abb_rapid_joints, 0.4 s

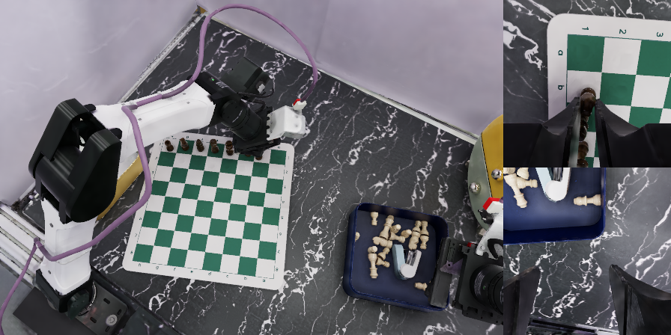R joints 7 100 88 -61 -4 -9, 355 -253 157, 31 10 -95, 31 -95 0, 69. L joints -10 124 93 -38 26 45, 455 177 42, 26 -49 -83, -87 -50 1, 15. Camera 143 -8 768, 33 22 -92, 54 -84 -1
T_ROB_R: MoveAbsJ [7.2,99.6,87.8,-60.6,-4.1,-8.9], vmax, fine, tool0;
T_ROB_R: g_MoveTo 69.4;
T_ROB_L: MoveAbsJ [-10.2,124.2,93.3,-37.7,25.7,45.2], vmax, fine, tool0;
T_ROB_L: g_MoveTo 14.7;

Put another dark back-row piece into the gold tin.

T_ROB_R: g_MoveTo 69.9;
T_ROB_L: MoveAbsJ [-9.6,121.0,101.9,-50.7,25.8,44.9], vmax, fine, tool0;
T_ROB_L: g_MoveTo 0.0;
